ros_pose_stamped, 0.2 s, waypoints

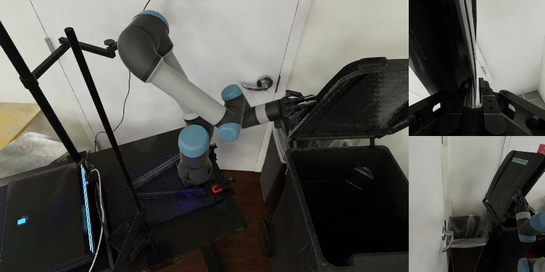R 406 -108 394, 72 -46 52, 31 88 36, 12. Camera -208 -623 1014, 25 61 -75, 93 -38 0
pose: {position: {x: 0.4059, y: -0.1084, z: 0.3935}, orientation: {x: 0.236, y: 0.431, z: -0.062, w: 0.869}}
gripper: {position: 0.0119}

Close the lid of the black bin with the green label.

pose: {position: {x: 0.4010, y: -0.1215, z: 0.3886}, orientation: {x: 0.255, y: 0.427, z: -0.051, w: 0.866}}
gripper: {position: 0.0118}
